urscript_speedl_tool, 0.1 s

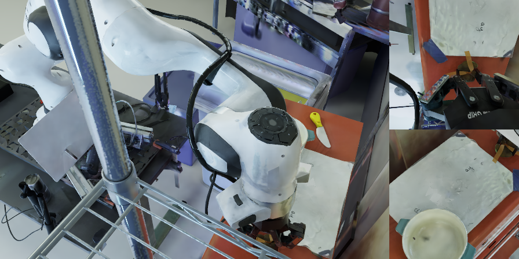R 149 672 301, 12 99 -6, 92 -13 -37, 39. Camera 696, 0 73 68, 100 0 0

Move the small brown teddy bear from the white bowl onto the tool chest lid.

speedl(in_tool([0.002, 0.001, -0.016, 0.00, 0.00, 0.00]), a=5)
rq_move(16)
